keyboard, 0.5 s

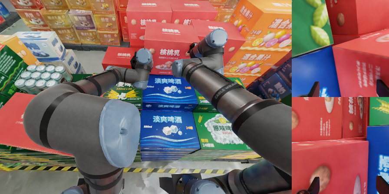R 298 489 638, 1 80 60, -2 60 -80, 88. L 35 583 642, 12 80 59, 16 -60 78, 87. Camera 1671, 2 83 56, 100 -2 0

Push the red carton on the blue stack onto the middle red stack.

R> w5 x1 L> f1 w5
